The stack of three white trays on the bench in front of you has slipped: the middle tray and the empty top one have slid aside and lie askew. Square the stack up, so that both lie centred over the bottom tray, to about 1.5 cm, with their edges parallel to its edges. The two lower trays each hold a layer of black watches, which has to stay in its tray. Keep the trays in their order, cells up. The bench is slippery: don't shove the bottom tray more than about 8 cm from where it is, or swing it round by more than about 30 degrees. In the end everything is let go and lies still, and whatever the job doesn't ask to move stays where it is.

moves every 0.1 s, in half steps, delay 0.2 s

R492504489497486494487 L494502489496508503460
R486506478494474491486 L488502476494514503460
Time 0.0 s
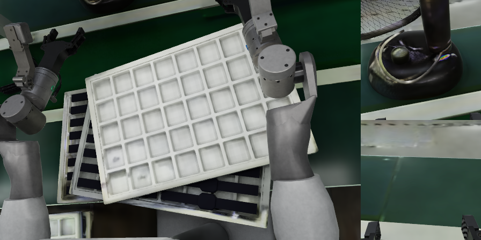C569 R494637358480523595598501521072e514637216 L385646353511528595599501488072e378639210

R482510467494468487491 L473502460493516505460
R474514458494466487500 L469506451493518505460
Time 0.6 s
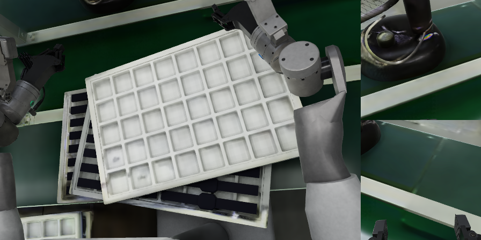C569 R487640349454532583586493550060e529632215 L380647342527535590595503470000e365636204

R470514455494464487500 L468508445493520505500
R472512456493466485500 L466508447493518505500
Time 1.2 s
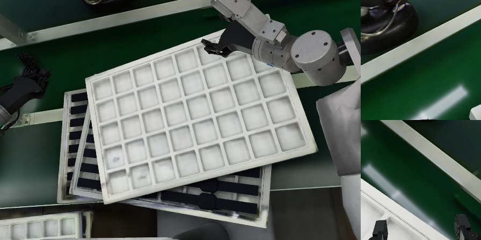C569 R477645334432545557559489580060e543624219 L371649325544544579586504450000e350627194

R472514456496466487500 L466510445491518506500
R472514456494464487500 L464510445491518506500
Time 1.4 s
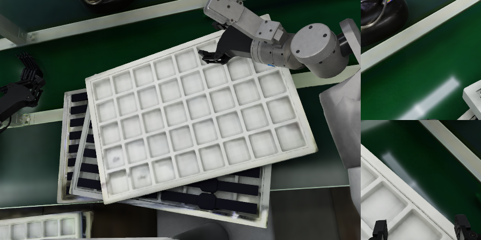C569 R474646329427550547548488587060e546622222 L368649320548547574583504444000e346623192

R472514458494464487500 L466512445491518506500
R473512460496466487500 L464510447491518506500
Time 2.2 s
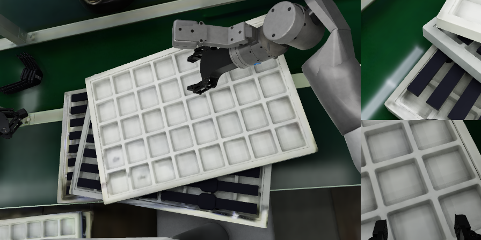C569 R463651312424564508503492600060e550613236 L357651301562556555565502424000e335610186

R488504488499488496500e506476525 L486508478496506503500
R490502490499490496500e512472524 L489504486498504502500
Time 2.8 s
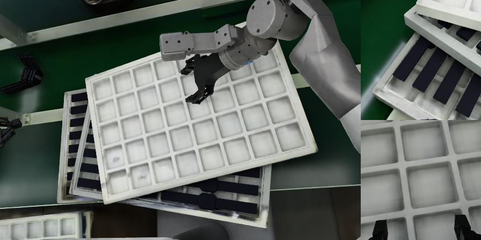C569 R460653306428569494487495599060e551608243 L353652294565559548559501419000e329601185

R490504490498492498500e508470523 L492502487498504500500
R498506490499490496500 L491502485496504501500e482462503
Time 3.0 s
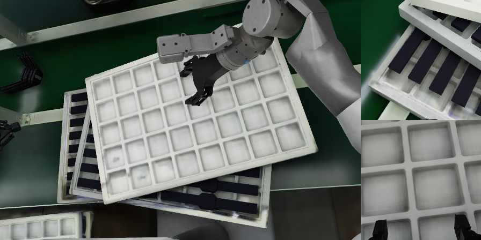C569 R459653305429570491483496599060e551607245 L352653292565561546557501418000e328598185

R497502492499494496500 L492502491e480456503
L495506493
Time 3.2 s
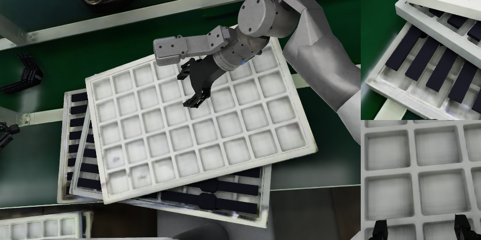C569 R459654304430570488480497598060e552604247 L352653291566560545556500417000e327597185

Re505488505 L499504496
Re505488505
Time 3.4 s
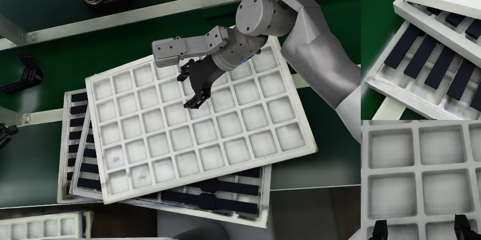C569 R458654303431571487479497598060e552604248 L351653291566561544555500417000e326593185

hold
hold
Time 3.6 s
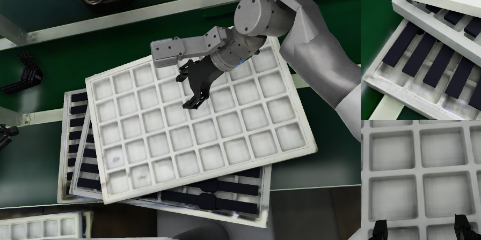C569 R458654303431571487479497598060e552603248 L351653290566562543555499417000e325593185

hold
hold
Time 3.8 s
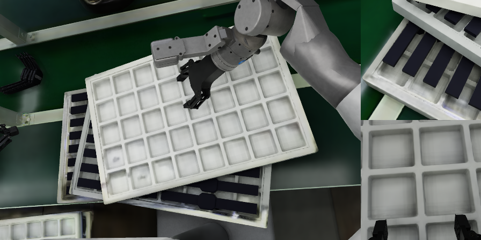C569 R458654303431571487479497598060e552603248 L351653290566562543555499417000e325593185

R504518501500498502490
R511536502500498502490
R511548502498500500481
R504548499498502500481e501498504
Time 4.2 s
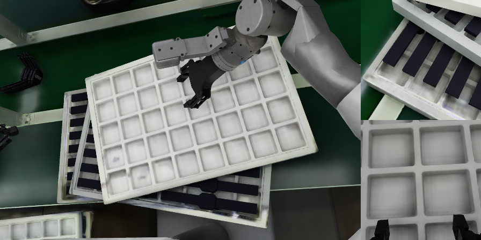C569 R459656304431571487478496597054e552603248 L351653290566562543555499417000e325593185

R500536498500502500481e503492506
R504524497500500498481
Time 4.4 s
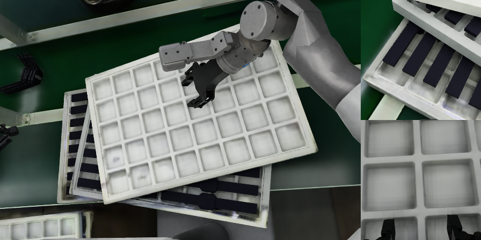C569 R459660304430570487478496597042e552604248 L351653290566562543555499417000e325592185

R502510502500500500481
R502504502500500500483
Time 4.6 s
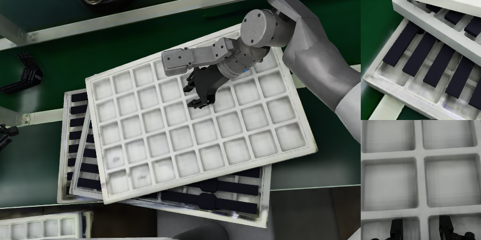C569 R459664303430570487478497598029e552603248 L351653290566562543555499417000e325592185

R500502500500500500486
R500502500500500500489
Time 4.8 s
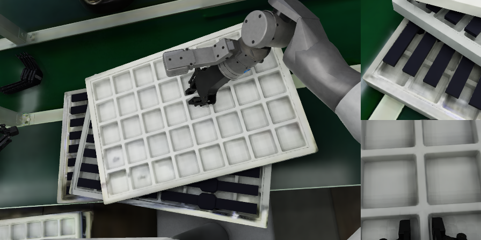C569 R460664304430570487478496597016e552603249 L351653290566562543555499417000e325592185

R499492496500502500494
R499484494
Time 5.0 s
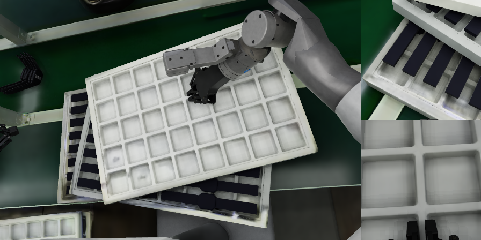C569 R460664304430570487478496598005e552603249 L351653290566562543555499417000e325592185

R492482487500506500500
R485482484500512500500e520486486
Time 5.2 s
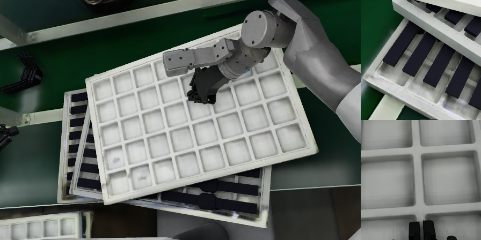C569 R460664304430571487478496598003e552603248 L351653290566562543555499417000e325592185

R479488471500518502498e524488475
R477496463500520502498
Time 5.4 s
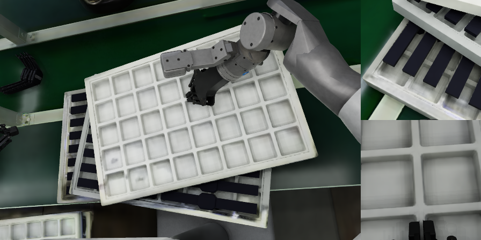C569 R459662302430571490482497598003e554602247 L351653290566562543555499417000e325592185

R474500456498520502498
R472498458498522502498
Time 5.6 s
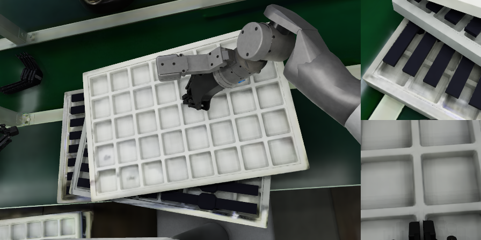C569 R457662300429571495489496599003e556601244 L351653290566562543555499417000e325592185

R475496460498520502498
R477496461498516502498
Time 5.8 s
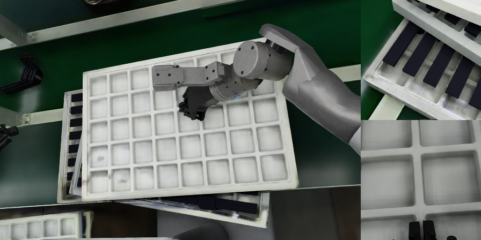C569 R454662296429570501497496600003e558601241 L351653290566562543555499417000e325592185

R481496471500514502498
R484500478500510500498
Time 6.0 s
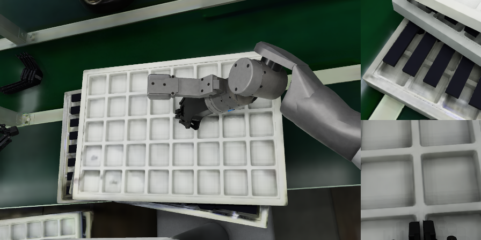C569 R452662292429570505504497600003e559602237 L351653290566562543555499417000e325592185

R489502482498508500498
R489502486498508502498
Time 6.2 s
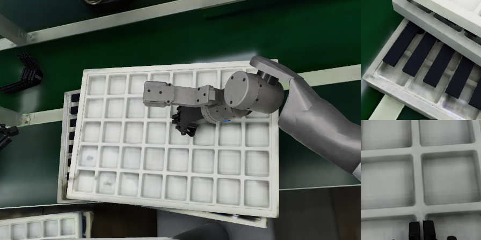C569 R450663289429570509509497600003e560602235 L351653290566562543555499417000e325592185

R490500488500508502498
R493500493
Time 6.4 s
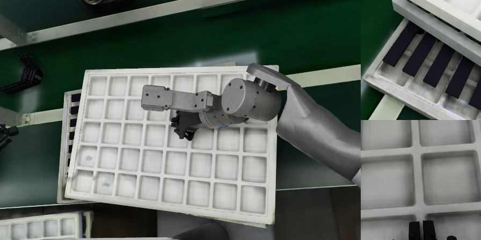C569 R450663288430570511512497599003e560603234 L351653290566562543555499417000e325592185

R495502497
R498508500
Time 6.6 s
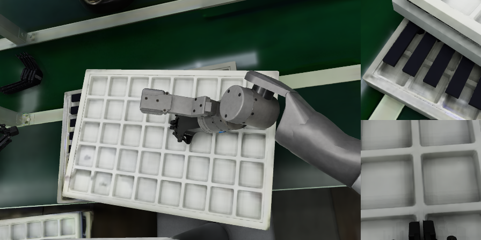C569 R449664287430570512515497599003e560603233 L351653290566562543555499417000e325592185

R498510502
R498506500
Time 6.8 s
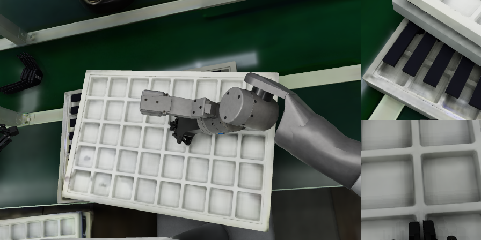C569 R449664287430570513515497599003e560604233 L351653290566562543555499417000e325592185

hold
hold
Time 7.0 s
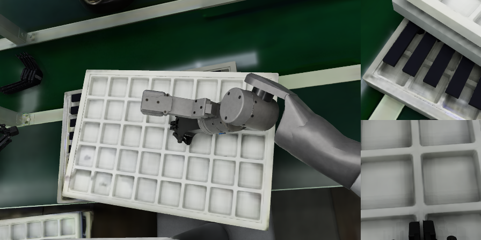C569 R449665287430570513515497599003e560604233 L351653290566562543555499417000e325592185

hold
R498488500500500500518
R498474500500500500518
R521460494500506502514
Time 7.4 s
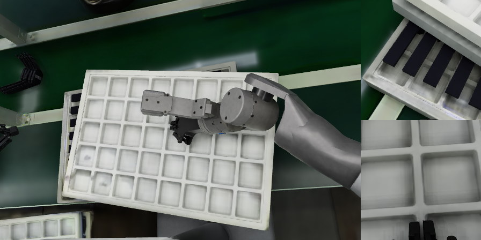C569 R449665287430570513515497599004e560604233 L351653290566562543555499417000e325592185

R549456489501514504500 Le491478506
R549470487500514502500 Le489472506
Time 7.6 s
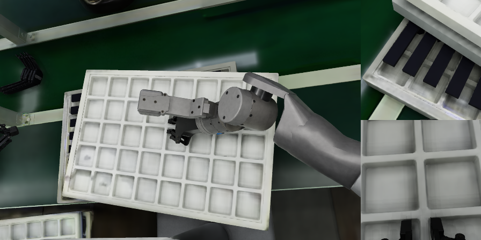C569 R449662286429570513515497599018e561602232 L351653290566562543555499417000e325592185

R552488483500512502500 L497504496
R564498481501512504500
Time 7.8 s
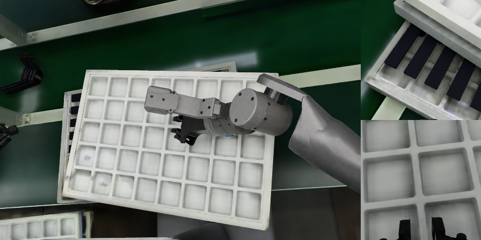C569 R453657285429569517521497598019e565598228 L351653291566561544556500417000e325591185

R573506479500514500500
R573506477500514500500
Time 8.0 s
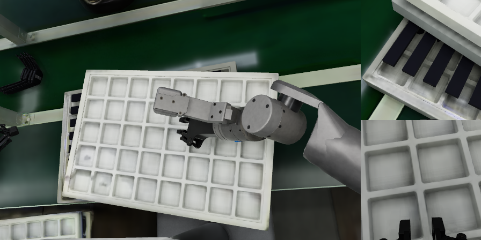C569 R456656284428567519523497597019e567594225 L351653290566562543555500417000e324590186

R573506475498514502500 Le491478506
R575510475498514500500 Le491476506
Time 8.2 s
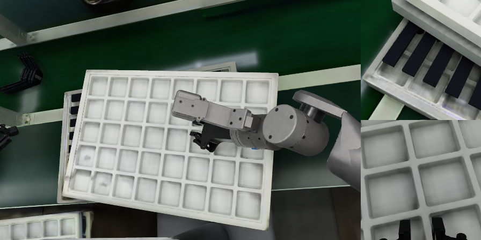C569 R465656282429566524530497595019e572583220 L351653290566562543555500417000e324589186

R575510475498514500500 L499504496
R574510473498514502500
